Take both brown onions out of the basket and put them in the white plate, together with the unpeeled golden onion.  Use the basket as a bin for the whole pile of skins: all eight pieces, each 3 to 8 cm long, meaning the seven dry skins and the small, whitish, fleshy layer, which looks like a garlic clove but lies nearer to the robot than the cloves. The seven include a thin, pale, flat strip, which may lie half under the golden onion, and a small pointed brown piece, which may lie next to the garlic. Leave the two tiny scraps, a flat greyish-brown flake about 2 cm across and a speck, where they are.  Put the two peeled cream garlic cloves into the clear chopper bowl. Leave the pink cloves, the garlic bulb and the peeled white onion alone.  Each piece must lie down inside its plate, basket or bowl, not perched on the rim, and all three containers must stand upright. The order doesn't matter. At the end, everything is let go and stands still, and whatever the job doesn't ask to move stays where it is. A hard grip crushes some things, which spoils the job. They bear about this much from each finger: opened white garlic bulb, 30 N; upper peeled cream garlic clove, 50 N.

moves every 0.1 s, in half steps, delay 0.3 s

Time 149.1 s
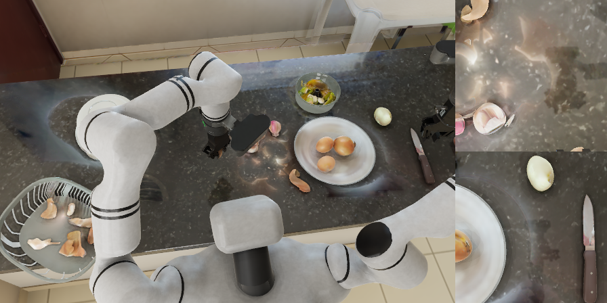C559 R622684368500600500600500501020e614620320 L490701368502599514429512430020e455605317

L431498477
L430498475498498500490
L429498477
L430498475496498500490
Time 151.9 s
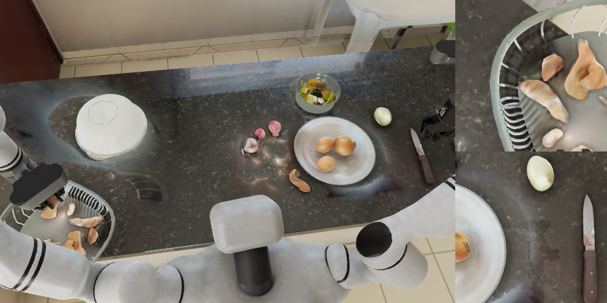C559 R622684368500600500600500501020e614620320 L395700333500600503429502430020e413609283

L438526476496496502490
L457542483
L477548490
L490546493
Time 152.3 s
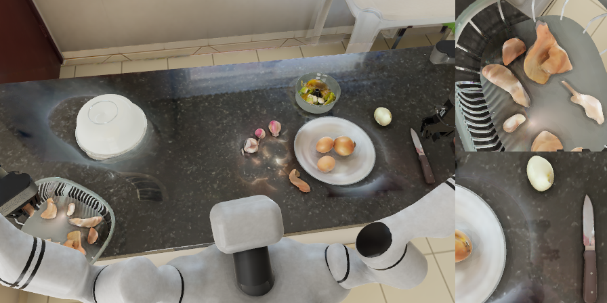C559 R622684368500600500600500501020e614620320 L381704328500600501429501429020e412610285

L494526494
L500522496
L500524498
L502526498
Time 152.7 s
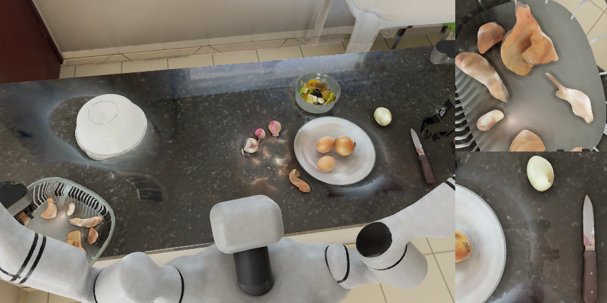C559 R622684368500600500600500501020e614620320 L379710327500600501430500429020e411612287

L502520498
L502518498
L500516498
L500516498
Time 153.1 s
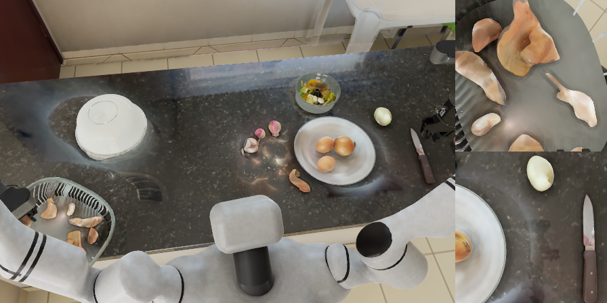C559 R622684368500600500600500501020e614620320 L379715327499600501430500429020e410612288

L500516498
L502510498
L502504498
hold
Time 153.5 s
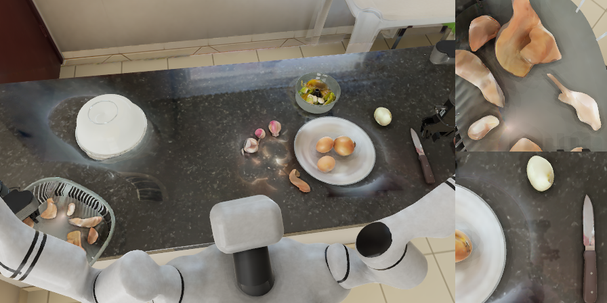C559 R622684368500600500600500501020e614620320 L379717327499600501430500429020e410613289

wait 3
L500500500498500500518
L500500500498500500518
L502454500500500500516
L504410500
